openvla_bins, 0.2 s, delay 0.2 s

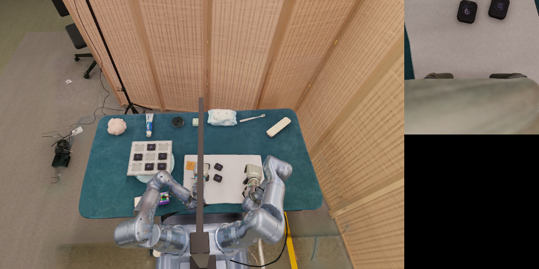R 241 239 1270, -45 39 80, 22 -83 52, 54, tips -21 89 125, -35 131 145, -32 80 87, -47 77 77, -62 78 66. L 11 241 1326, 18 54 82, 16 -84 52, 48, tips 1 86 125, 17 130 143, 24 77 98, 36 78 78, 52 78 69. Camera 1287, -1 -53 -85

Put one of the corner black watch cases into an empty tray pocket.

128 128 128 128 128 128 150 128 128 128 128 128 128 128 128 128 128 128 128 128 128 128 128 128 128 128 128 128 145 128 128 128 128 128 128 128 128 128 128 128 128 128 128 128
